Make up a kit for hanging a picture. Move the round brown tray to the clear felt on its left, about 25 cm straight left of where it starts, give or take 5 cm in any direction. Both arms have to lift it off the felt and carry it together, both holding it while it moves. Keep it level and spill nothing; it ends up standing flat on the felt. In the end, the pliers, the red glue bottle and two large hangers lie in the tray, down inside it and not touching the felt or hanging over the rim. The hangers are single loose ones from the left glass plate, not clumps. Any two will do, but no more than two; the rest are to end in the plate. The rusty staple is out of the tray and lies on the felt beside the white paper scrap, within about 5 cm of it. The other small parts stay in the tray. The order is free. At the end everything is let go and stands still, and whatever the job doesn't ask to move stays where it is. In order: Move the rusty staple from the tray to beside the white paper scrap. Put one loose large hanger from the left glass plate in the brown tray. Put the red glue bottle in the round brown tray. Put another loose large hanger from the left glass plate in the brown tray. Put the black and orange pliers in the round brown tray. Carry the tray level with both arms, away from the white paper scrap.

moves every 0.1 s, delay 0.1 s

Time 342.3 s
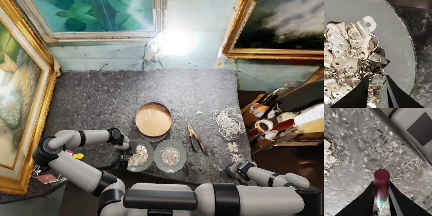C561 R581784305489598515421500439016e597660263 L455788335500600501400500509022e404674302

L499500500
L498499499
L499498499
L499498498
L499498499
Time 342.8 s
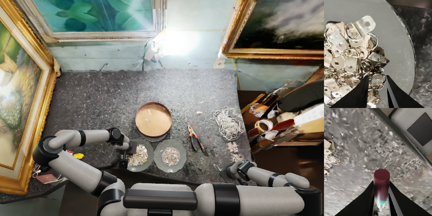C561 R581784305489598515421500439016e597660263 L455787335500600501400500509022e405674302

hold
hold
L500499498
L500499498
hold
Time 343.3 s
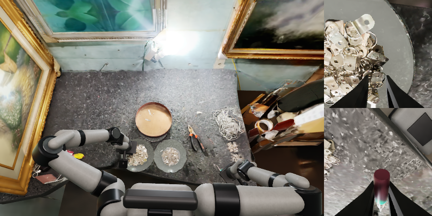C561 R581784305489598515421500439016e597660263 L455787336500600501400500508022e405674302

hold
hold
hold
hold
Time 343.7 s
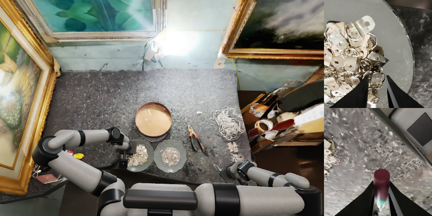C561 R581784305489598515421500439016e597660263 L455787335500600500400500508022e404673302

L500501500
hold
L500501500500501500478
L500501500500501500478
L500501500500501500492
hold
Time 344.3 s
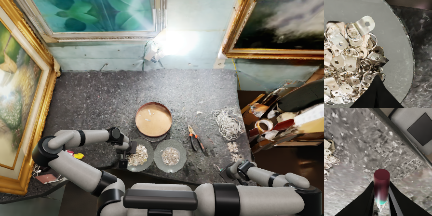C561 R581784305489598515421500439016e597660263 L455787335500600500400500508000e404673302

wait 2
L500495500
L500490500
L500481500
L500474499
L500482500
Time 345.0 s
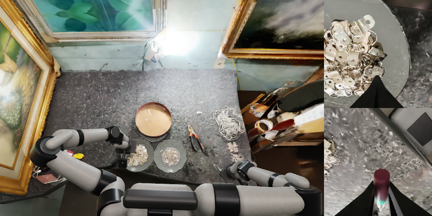C561 R581784305489598515421500439016e597660263 L454781335500600500400500509000e404670301

L500493502
hold
L500500498
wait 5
L510499492500505500522
L520499485500511500522
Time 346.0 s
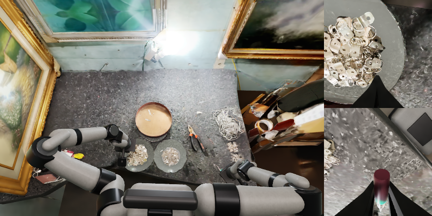C561 R581784305489598515421500439016e597660263 L455779335500600501401499511006e404668300

L526499480500514499515
L524500480500514500500e501509504
L516500488500509500500e498512500
L513502489500507500500
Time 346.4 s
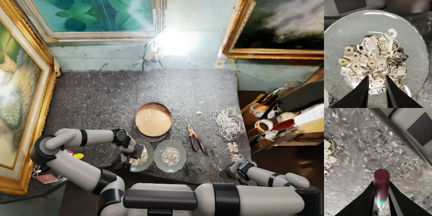C561 R581784305489598515421500439016e597660263 L465778327500600501404500529021e405670301

L514503489500508500500
L515503489500508499500
L511503488499507500500
L508506492499505500500
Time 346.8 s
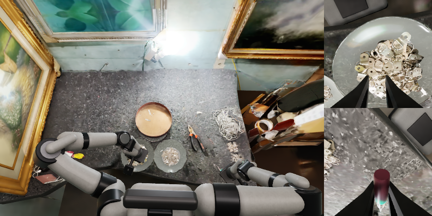C561 R581784305489598515421500439016e597660263 L470779324500600502408500539021e404676301

L505508495500504500500
L503508497500504500500
L503505500501504500500e508494510
L504505500501503500500e510492511
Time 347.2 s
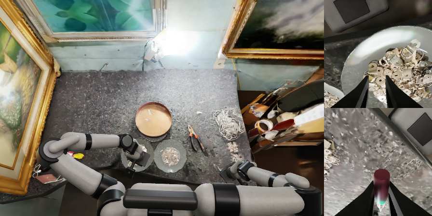C561 R581784305489598515421500439016e597660263 L472781320500600500410501543021e405677303

L503504502501503500500
L503504501501503500500
L503504501
L503502501
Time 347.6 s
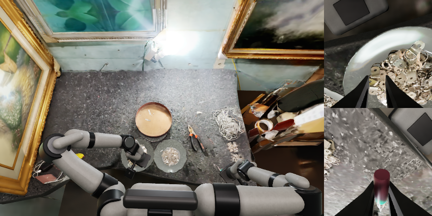C561 R581784305489598515421500439016e597660263 L472783320499600500411499546021e408676306

L502501503e505495504
L501500504e504495504
L501500504
L501499504
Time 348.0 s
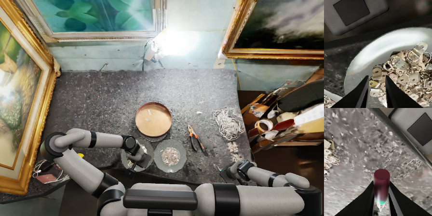C561 R581784305489598515421500439016e597660263 L472783320499600500411499546021e409676306

L501500503
L501500503
hold
hold
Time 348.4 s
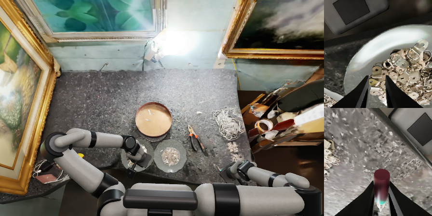C561 R581784305489598515421500439016e597660263 L473783320500600501411499546021e409675307

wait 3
L500502500
L500504500
L501505499
L501506498e506497507
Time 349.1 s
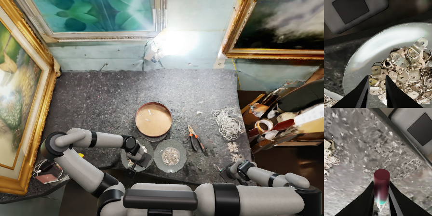C561 R581784305489598515421500439016e597660263 L473784320500600501412499547021e410675307

L500506499e507496508
L499504499
L501503501
L501505500
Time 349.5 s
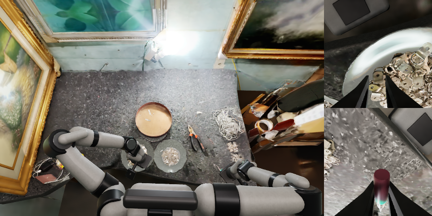C561 R581784305489598515421500439016e597660263 L473786320500600501412499547021e411675309

L500506501
L500506500
L500506499e505499505
L500506499e506499506
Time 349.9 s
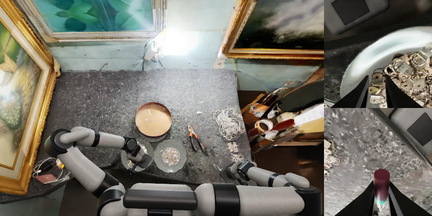C561 R581784305489598515421500439016e597660263 L473788320500600501411500546021e412675310

L500506499
L500500500
L500500500
L500500499
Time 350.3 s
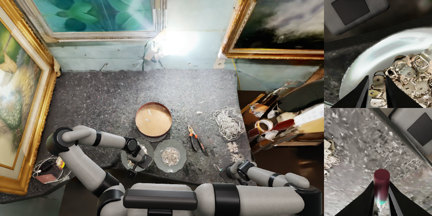C561 R581784305489598515421500439016e597660263 L473788320500600501412499547021e413675311

hold
L500500499500500500479
L500500499500500500479
L500500499500500500488
L500500500500500500488
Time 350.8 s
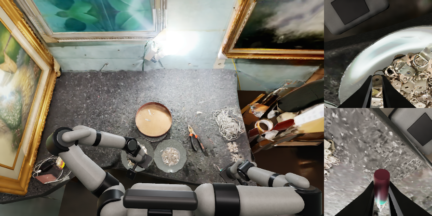C561 R581784305489598515421500439016e597660263 L473788321500600502412499547013e412675309

L500500500500500500488
L500495500
L500490500
L500481499
L500474498
L501484499
L500497496
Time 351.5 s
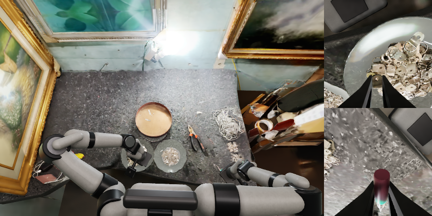C561 R581784305489598515421500439016e597660263 L473780322501600503411499546013e407677304

L499501495
L499500496
L499500496
L499500496
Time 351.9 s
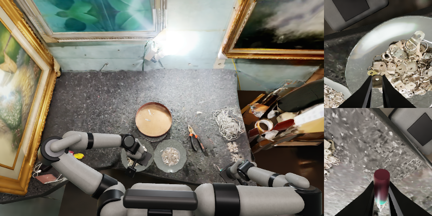C561 R581784305489598515421500439016e597660263 L473780322500600503412499547013e406678303

L499500497
L500500498
hold
hold
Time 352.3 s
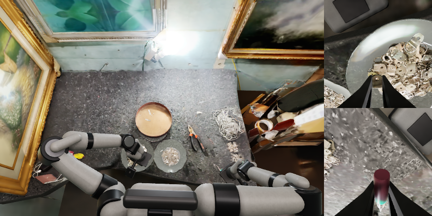C561 R581784305489598515421500439016e597659263 L473780321500600502412499547013e406678303

hold
R492493507 L500499505500499500490
R485487515 L500498510501497500490
R478484524 L500498516502496500490
R478484531502501500490 L500497522503495499490e508489508
R474489531 L501496524503495499490e509487509
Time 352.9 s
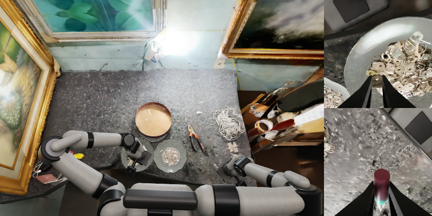C561 R574780310489598513420499440016e597659265 L473780324500600502410499543013e407677304

R474494529 L501496524503496499490
R473497528501501500490 L502496525504495499490
R472499528 L502497524504495499490
R472501526 L502497524503495499490e510490509
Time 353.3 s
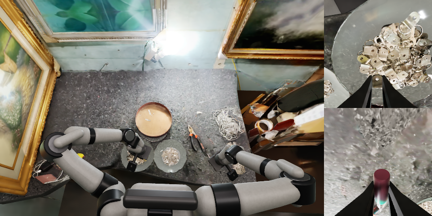C561 R565778322489598514419500441016e595661273 L473779331500600505408498538013e410674307

R473500526 L502498524503495499490e512489510
R475500528 L501498524503496499490
R474500527500501500490 L501498524503495499490
R473500527 L501499523503495499490
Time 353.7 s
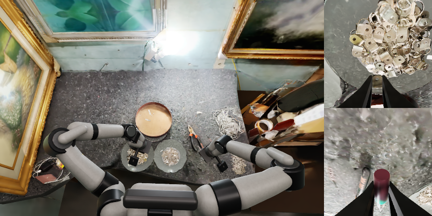C561 R555778332489598514419499441016e593664283 L474779339500600507406498533013e413672310

R473500527 L502499523503495499490
R473500527 L503499523503495498490e509495507
R473500526500501500490 L503499523503495498490e509495507
R473500526 L501499522503495499490
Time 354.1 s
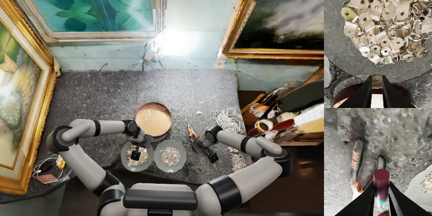C561 R545778343489598514418499442016e589668293 L474779346501600509404498527013e415672312

R472500527 L501498525504495499490
R471499527 L502498523503495498490
R471499526501501500490 L503499522503495498490
R471499526 L503499522503495498490
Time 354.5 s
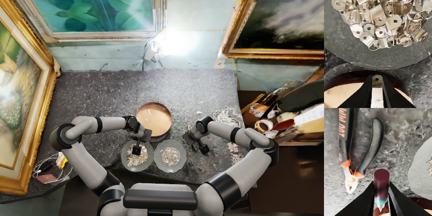C561 R536778354490598514418500443016e583673302 L474779354500599513402498521013e418672314

R472500525 L503499523503495498490e510498507
R472500526 L503499523503496499490e510497507
R471499526500501501490 L501499522503496499490
R470499525 L501498523504495499490
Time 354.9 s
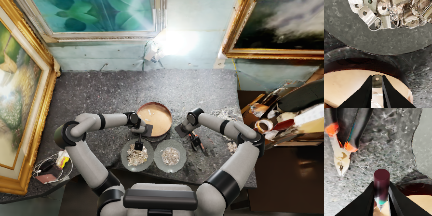C561 R527778365490598515417500444016e575677310 L475779362500599515401498515013e421672316

R470499525 L502499522503495498490
R470499524 L502499522503495499490
R469499525500501501490 L502498523503495499490
R469499525 L503501522503496499490
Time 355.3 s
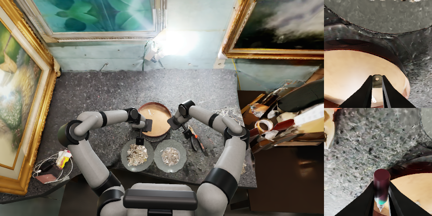C561 R517778375490598514416500445016e564682317 L475779369500598518400499509013e423673318

R469499525 L502503522503496499490
R469500524 L503507518503497498490
R469501523 L504510515502498498490
R478501512500500501490 L502507510
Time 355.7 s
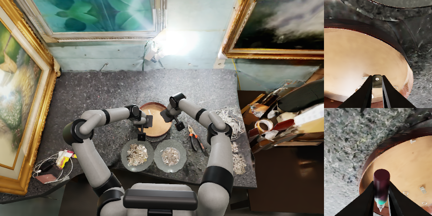C561 R508778386490598515416500446016e551686321 L476782375500598520400499504013e426676320

R483509506 L502507507
R487514507 L501508507
R491516507 L501510506
R488509503 L500507505
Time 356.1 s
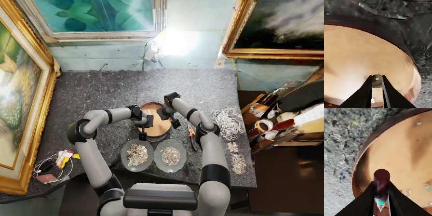C561 R505783389491599514416501446016e542690323 L476785376501598519400500504013e428679321

R489506502 L500504505
R495507503 L500502506
R497509502 L500502507
R496507501 L500502507
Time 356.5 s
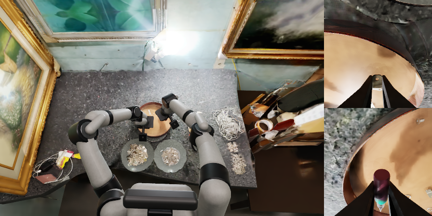C561 R504787389491599514416500446016e538692323 L476787376501598519400500504013e428680321

R494504501 L499502506
R495503502 L499502505
R496504502 L500501506
R496504502 L500501506
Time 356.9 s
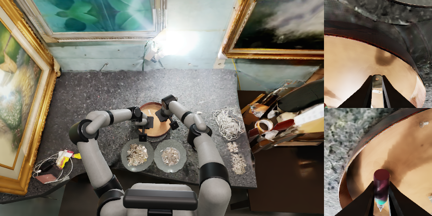C561 R503789389491599514416500446016e536694323 L476788376501598519400500504013e429681321

R496503502 L500501506
R496501502500500501514 L500500506502499500515
R496499501500500501514 L500499507502499500515
R495498501501500501511 L499498506502499500512
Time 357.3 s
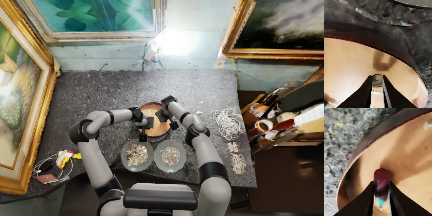C561 R503790390491599514416500446027e535694323 L477789376501598519400500504025e429681322

R497499501 L499498506
R497499501 L499498506
R500499502 L500499504
L499499503
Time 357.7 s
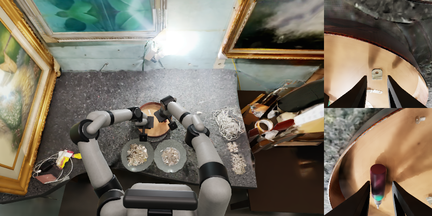C561 R501790389489598514416499445028e535694323 L476788377501598520400500503026e429681322

hold
hold
hold
hold
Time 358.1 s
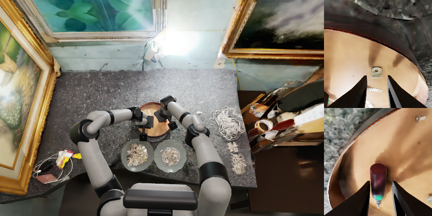C561 R501790390489598515416499445028e535694323 L476788377501598521400500503026e429681321

R501488500 L500488500
R500476500 L500476499500498499500
R509470498502503500540 L500471492498494499496
R516472495503505500540 L501474483496490499500
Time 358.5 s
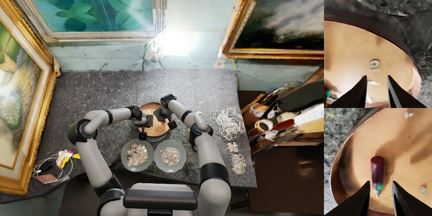C561 R500782389488598516416498446042e542691323 L476782376500598520400500499024e426678320

R530485489502506500535 L501486471495489499500
R536494487503506500516 L500494467495488498500
R537499483503506500506 L501498465495488498500
R533499482503506501500 L501497466495488498500
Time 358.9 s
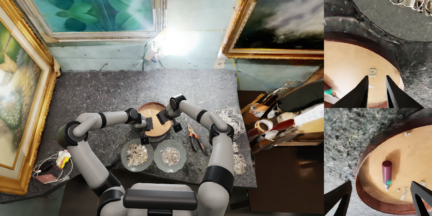C561 R511779381489597520412499453076e559685319 L475779364499599513402501482022e420674315

R532498484504506501500 L502497466495488498500
R533497484504506501500 L501497466495488499500e491491491
R533498482503506501500 L501499465495489499500e493490492
R533498483503506501500 L500501467496489499500
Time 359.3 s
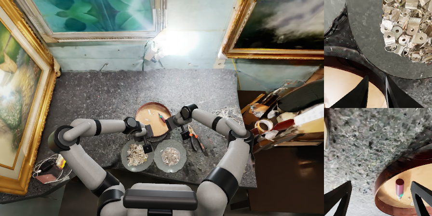C561 R522779373489596526408500460076e574681311 L475779350498600506406500466022e415673311

R531498483503506501500 L501509474496489498500
R530498482503506501500 L500516481496490498500
R530498482503506501500 L500512489497494499500e505501506
R530498483503506501500 L502505494498498499500e508493507
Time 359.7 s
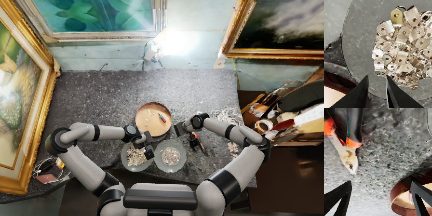C561 R534779365489595530405499468076e583677303 L474783342500600501412501452022e413674310

R520498491502503500500 L503499498
R516501493502502500500 L502498500
R514501494503502501500 L502499498
R512503490502502501500 L502499498
